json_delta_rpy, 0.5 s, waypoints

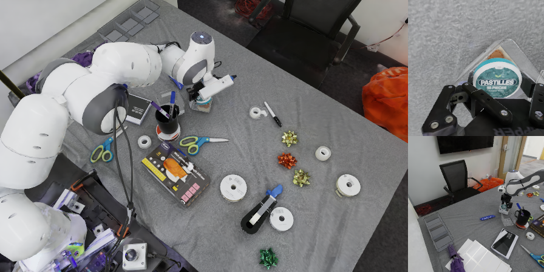R 722 11 46, 1 0 -100, -95 31 -1, 78. Camera 193 -443 1052, 35 29 -89, 64 -77 0

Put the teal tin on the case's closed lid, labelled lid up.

{"arm": {"position": {"x": -12.8, "y": 24.6, "z": 77.3}, "rotation": {"roll": 0.5, "pitch": 0.6, "yaw": -2.3}, "grip": 0.43}}
